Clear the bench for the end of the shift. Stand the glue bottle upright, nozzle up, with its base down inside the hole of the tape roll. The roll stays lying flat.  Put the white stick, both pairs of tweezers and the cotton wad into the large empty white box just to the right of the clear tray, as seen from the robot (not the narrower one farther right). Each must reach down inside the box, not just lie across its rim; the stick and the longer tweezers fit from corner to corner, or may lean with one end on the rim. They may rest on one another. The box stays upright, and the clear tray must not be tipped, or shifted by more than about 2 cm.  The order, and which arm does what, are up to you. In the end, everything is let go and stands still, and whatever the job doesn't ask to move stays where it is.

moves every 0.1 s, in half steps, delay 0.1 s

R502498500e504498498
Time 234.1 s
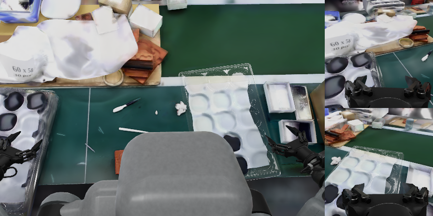C571 R607769325467560573591499542089e579748200 L384769320530556577594498465090e416747196

R508494503498496494500e518490495
R518488503499492488500e541476493
R524482508497488484500e559464490
R525478510495486480500e577450491
R523470517496482476500e591436494
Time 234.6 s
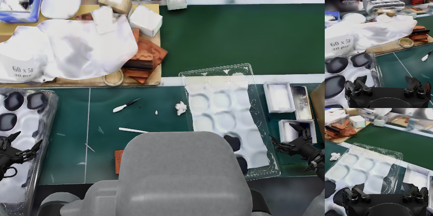C571 R610767326467563570588492548089e587743199 L384769320530556577594498465090e416747196

R517468523494476474500e602422500
R508466533494470472500e611408513
R495466542494466472500e614396527
R477472547492464471500e613388543
R457480551492460473500e608382563
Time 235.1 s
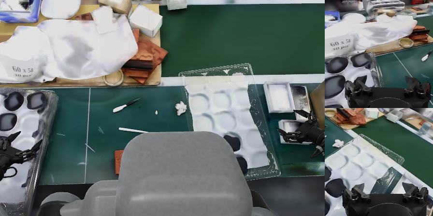C571 R611758334468573560571477567089e612722203 L384769320530556577594498465090e416747196

R432490556491454477500e599380582
R410502554489452481500e590382604
R387516547487452485500e574388623
R367530536487450489500e558400636
R352542523486450493500e539414647
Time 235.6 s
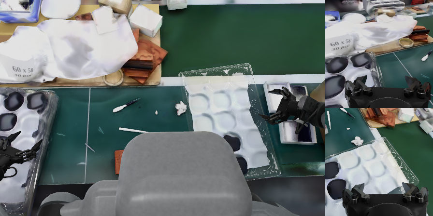C571 R590757347460582540536474590089e633695226 L384769320530556577594498465090e416747196

R341552508484452497500e522432656
R330560489484452503500e506448659
R327562473484454507500e490466656
R332564455482458507500e479482649
R341560444481462509500e467494638
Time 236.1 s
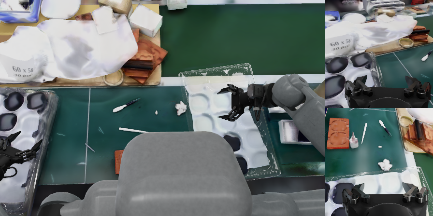C571 R549770347447584512498485599089e637681261 L384769320530556577594498465090e416747196

R350552434481466511500e462506622
R370546432483472509500e459514604
R386536435487476509500e460518586
R407526442489480509500e466518568
R433518456490486507500e473514548
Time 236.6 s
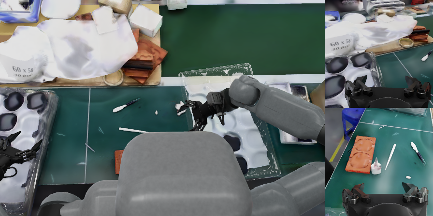C571 R514781330439578485473498596089e628683288 L384769320530556577594498465090e416747196

R462510474494492504500e482510529
R485504491e493504512
R494500500
hold
hold
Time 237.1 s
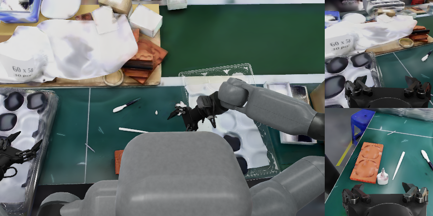C571 R510782327439577480470500595089e624685294 L384769320530556577594498465090e416747196

hold
R484522497500500500478
R468544492500500500478
R459560481498500500485
R455568477
R461562478
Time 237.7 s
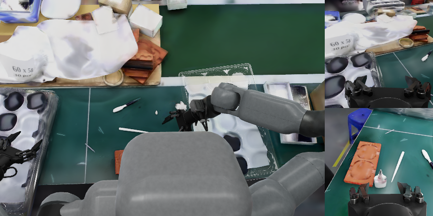C571 R503791327438577482471499596068e621688299 L384769320530556577594498465090e416747196

R469552480
R475544484
R477542485
R487524489500498500460
R497510492500498500460
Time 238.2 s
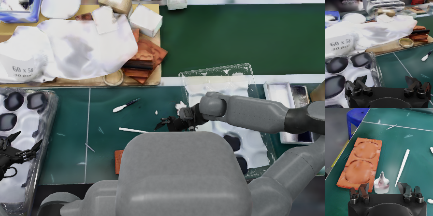C571 R496802323438577481470500595057e615694305 L384769320530556577594498465090e416747196

R500502498500500500467
R502502498500500498486
R502502498500500498489
R502502498498500500489
R502502498498500500489
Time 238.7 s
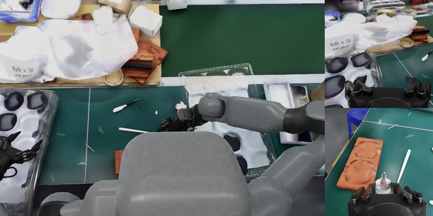C571 R496802323439577481470499595035e615694305 L384769320530556577594498465090e416747196

R502502498
R502502498
R502502498
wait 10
R498472500
R496440504
R465426548504514504490
R438430588506530504490
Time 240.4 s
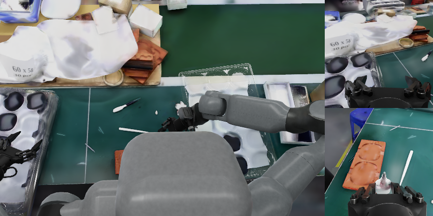C571 R495795325439577482475503597035e614693306 L384769320530556577594498465090e416747196

R423456605506534504490
R415476609506534504490
R413490611506536502490
R411490607504536504490
R409490606504536504490
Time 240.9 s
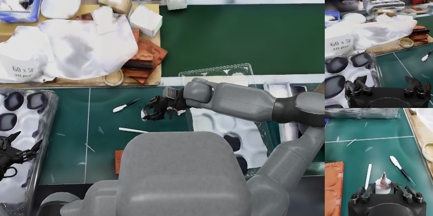C571 R480792349437578503505501600035e606696313 L384769320530556577594498465090e416747196

R411490609504538504490e421520551
R407488606504536504490e413512551
R411488609504534502490
R409486608504536504490
R409486606504538504490
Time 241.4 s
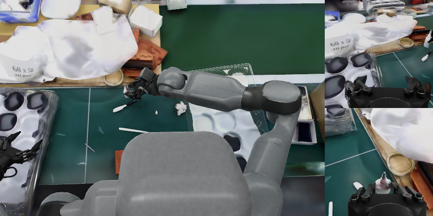C571 R462793376442578524539500592035e586702324 L384769320530556577594498465090e416747196

R418498589502534504490e396502533
R425504573502528504490e400492530
R459520549506514498490
R474528524504504502490
R492530507
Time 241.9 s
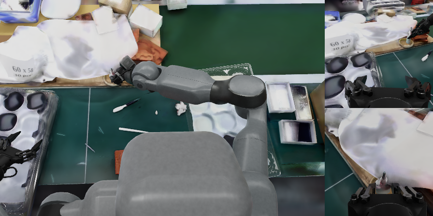C571 R448797394449577538559500581035e566706330 L384769320530556577594498465090e416747196

R496516506e486494505
R492502505e490488505
hold
hold
hold
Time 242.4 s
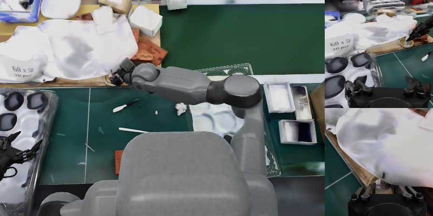C571 R447801395448577538559500581035e564706330 L384769320530556577594498465090e416747196

hold
R500500500500502500524
R500500500500502500524
R498496504502500500518
R496490506502500502505
R496492504
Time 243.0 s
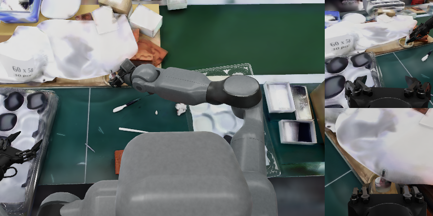C571 R447802394449577538559500581058e564706330 L384769320530556577594498465090e416747196

R498494504
R500494504
R517470489
R536446476
R540434444502496502500
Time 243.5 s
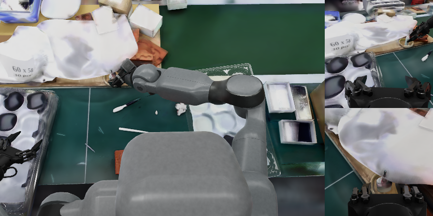C571 R450796391448577538559500581058e568705330 L384769320530556577594498465090e416747196

R535436416504494504500e579454489
R505472384503488508491e557476488
R484504375507484510491
R473524360505482510494
R471528356501484510500
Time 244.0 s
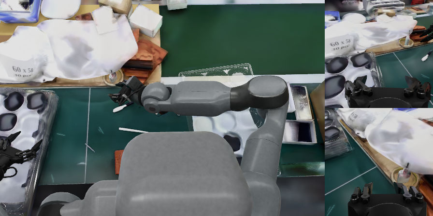C571 R449788369439570537552500585051e580701327 L384769320530556577594498465090e416747196

R469524360503484510500
R469524360503482510500
R469526356501482510500
R467524358503484510500
R461536361503484510500
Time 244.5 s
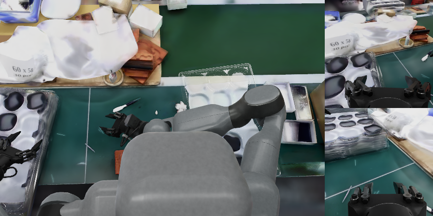C571 R441792336428561532539499592050e580711324 L384769320530556577594498465090e416747196

R456548367501484508500
R460560405500490504500
R462562439
R480540473
R491514485
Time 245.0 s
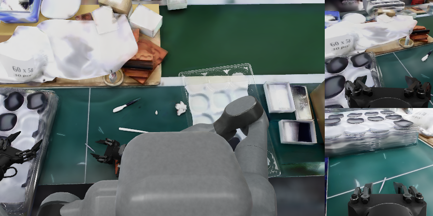C571 R432803314422557527532499595050e571723321 L384769320530556577594498465090e416747196

hold
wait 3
R480514505
R459526511
R455524509
R464522506
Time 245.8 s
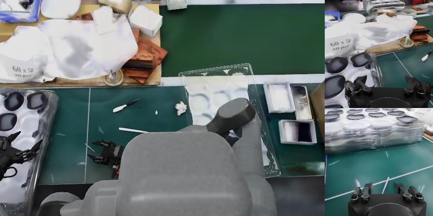C571 R426808315422557527532499595050e566727320 L384769320530556577594498465090e416747196

R480516503e495528482
R492508499e509528481
R500508500
R502512500
R500510502498500498470
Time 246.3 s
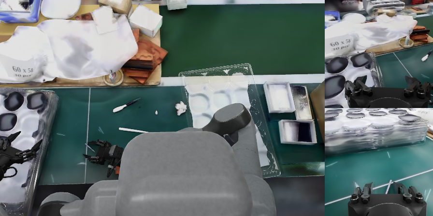C571 R423810315422557526532499595050e564731318 L384769320530556577594498465090e416747196

R498510502498500498470e503516486
R500512496498500498466e507520484
R504512492498500498481
R506510494498500498491
R506510496
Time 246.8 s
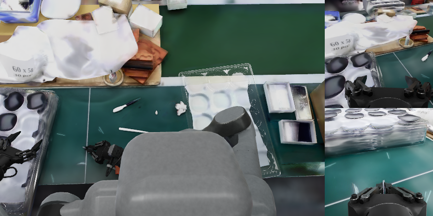C571 R422810316422557527532499595006e564733316 L384769320530556577594498465090e416747196

R504510496
R504510496
R504508496
R506508496
R506508496
R504508496
R504508496
R504508496
R504508496
R504508496
R504508496
R504508496500498498495
R504508496500498498495
R504508494
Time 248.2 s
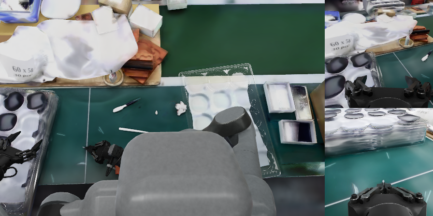C571 R422810316422557527532500595004e564733316 L384769320530556577594498465090e416747196

R504508494
R504508494
R504492494498500498507
R504476494
R502478500
R495480510
R495488510
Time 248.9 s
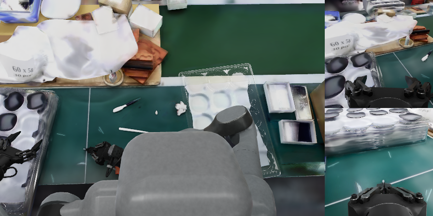C571 R423809314423559525532501595004e565733316 L384769320530556577594498465090e416747196

R496488508
R496488508
R496490506
R498494504
R498496502
